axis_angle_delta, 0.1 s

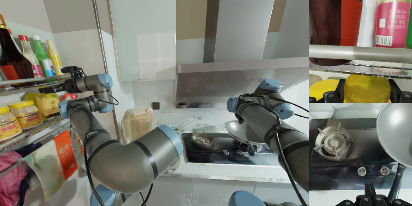R 399 -480 379, 50 0 -87, 0 -100 0, 1. L 165 605 683, -13 99 -6, 99 13 3, 62. Camera -337 1 757, 95 12 -30, 11 -99 -6

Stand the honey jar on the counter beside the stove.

right position: 0.0 0.0 0.0; gripper: 0.0
left position: 0.0 -2.8 0.4; rotation: -1.00 -0.02 0.00 7.3; gripper: 2.2
